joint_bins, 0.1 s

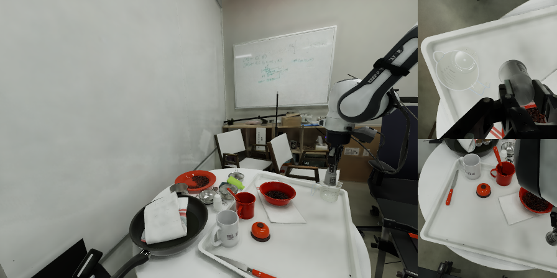R joints -32 -5 -2 -154 -1 149 -18, 349 -231 205, 1 -1 -100, 25 97 -1, 29. Camera 406 559 528, 55 -80 -25, -83 -55 -7

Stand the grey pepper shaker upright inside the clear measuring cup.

126 133 126 133 130 128 124 1
